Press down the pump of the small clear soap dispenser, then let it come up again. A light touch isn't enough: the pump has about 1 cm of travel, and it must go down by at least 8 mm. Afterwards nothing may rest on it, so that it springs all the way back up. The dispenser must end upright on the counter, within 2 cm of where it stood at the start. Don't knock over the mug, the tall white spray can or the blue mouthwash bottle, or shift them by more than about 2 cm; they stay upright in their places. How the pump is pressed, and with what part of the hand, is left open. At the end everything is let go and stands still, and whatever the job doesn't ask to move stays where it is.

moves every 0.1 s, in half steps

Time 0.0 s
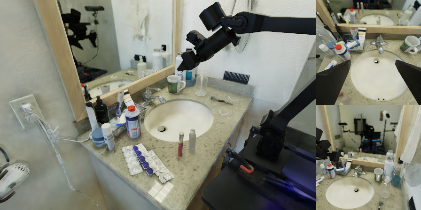C531 R522556409439565545560501580087

R501502513500504500500
R503506549501512502500
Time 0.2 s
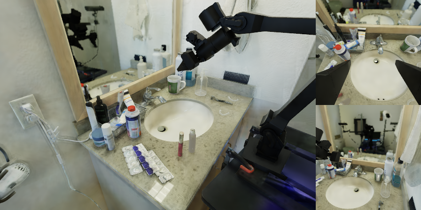C531 R522556409439566545560501580087

R513514597503524503500
R527522641503536503500
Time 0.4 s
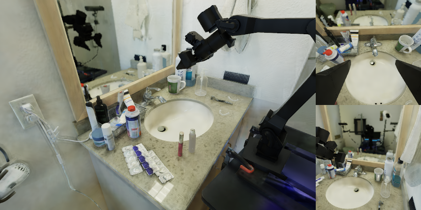C531 R524558422444565552569502573087

R550530670504544505500
R577540687504548505500
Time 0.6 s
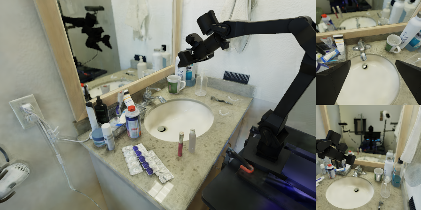C531 R529562440452563560579502561087

R607550692506552504500
R628554680506550504500
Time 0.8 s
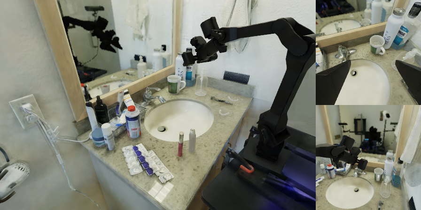C531 R537566455460562567587502550087

R640552658508546503500
R636548627507540501500
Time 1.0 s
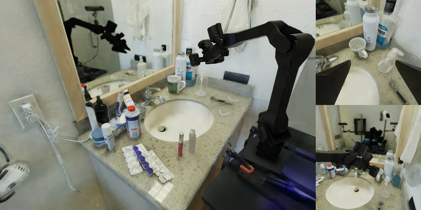C531 R554574475474560576595502531087

R614540591504532500500
R572524552503518501500
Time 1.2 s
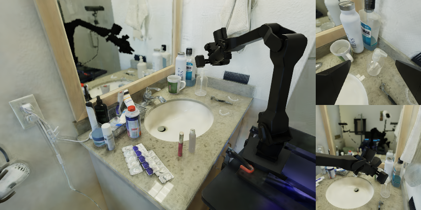C531 R563578482480559578597501523087

R530506520503508501500
R504498505
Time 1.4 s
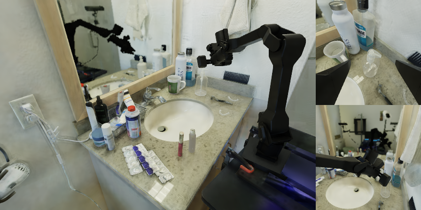C531 R567579485483559579598501520087

hold
hold
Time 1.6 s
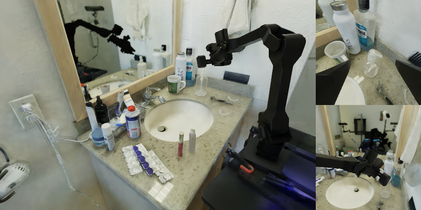C531 R566579485483559579598502520087

hold
hold
R499500513500500500460
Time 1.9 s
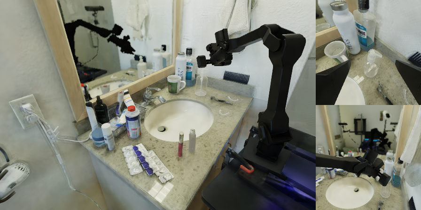C531 R566579485483558579598502520079

R495500524500500500460
R495500530500500500460
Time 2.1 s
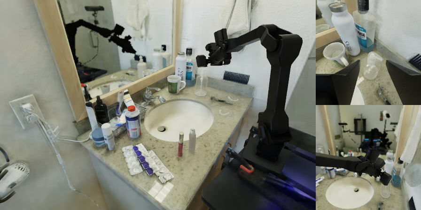C531 R566579488483558579598502520039

R497502525500500500460
R497504523500500500473
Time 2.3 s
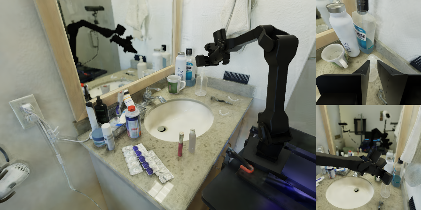C531 R566579490483559579598502520007

R496506526500500500487
R495506528
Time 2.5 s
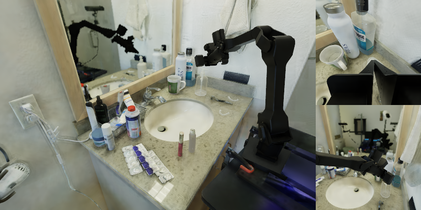C531 R565580493483559579598502520000

R497506525
R495514519
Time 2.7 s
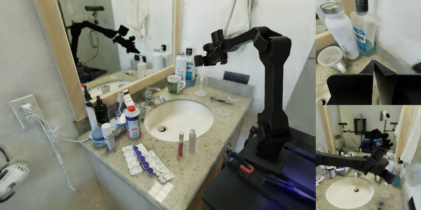C531 R565581495483559579598502520000

R497520519
R499524518
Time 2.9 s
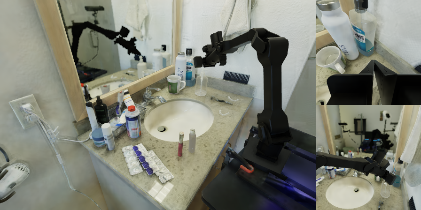C531 R565583497483559579598502520000

R499516513
R499516507
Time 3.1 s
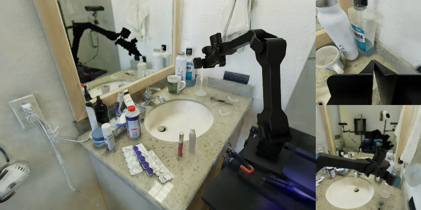C531 R565585498483559579598502520000

R500518500
R501522497
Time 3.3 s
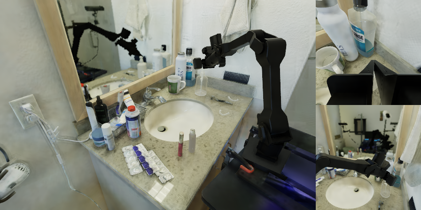C531 R564585499483558580598502520000

R501524497
R501526497
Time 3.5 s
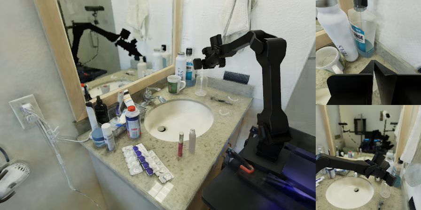C531 R564586499483556581598502520000

R500528496
R502528495
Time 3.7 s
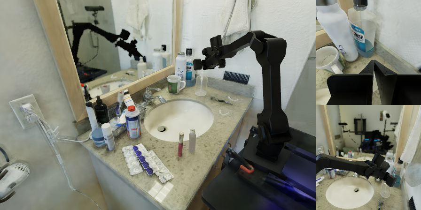C531 R564587499483556581598502520000

R502528495
R502528495
